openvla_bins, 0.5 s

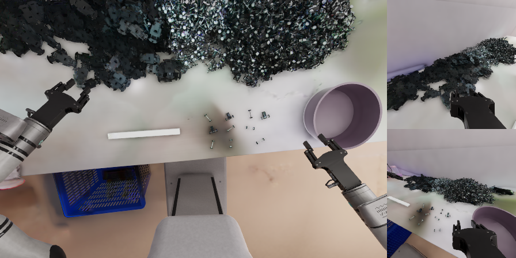R 352 41 522, -35 -79 49, 89 -44 -8, 41. L -319 -112 499, 32 -76 56, 89 45 11, 41. Camera 628, 1 17 -99

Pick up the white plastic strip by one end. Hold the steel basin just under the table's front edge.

143 132 129 119 139 98 158 127 148 136 111 111 158 158
